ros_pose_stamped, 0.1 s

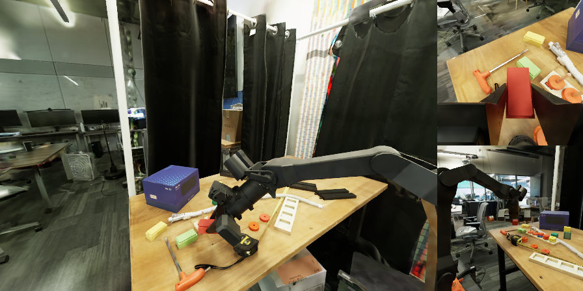R 418 191 97, 45 56 -69, 77 -64 -2, 27. Camera 97 392 429, 78 -58 -25, -60 -80 -3
pose: {position: {x: 0.4178, y: 0.1907, z: 0.0965}, orientation: {x: -0.833, y: -0.389, z: -0.352, w: 0.174}}
gripper: {position: 0.0270}

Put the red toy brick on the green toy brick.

pose: {position: {x: 0.4198, y: 0.1914, z: 0.0925}, orientation: {x: -0.834, y: -0.389, z: -0.351, w: 0.174}}
gripper: {position: 0.0000}
